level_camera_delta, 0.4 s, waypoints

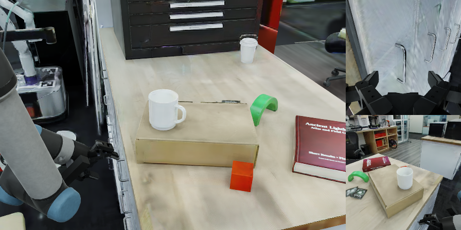R -204 652 749, 57 71 42, -71 68 -18, 85. Camera 574, 0 53 85, 100 0 0

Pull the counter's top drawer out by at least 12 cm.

R509515510500500500460
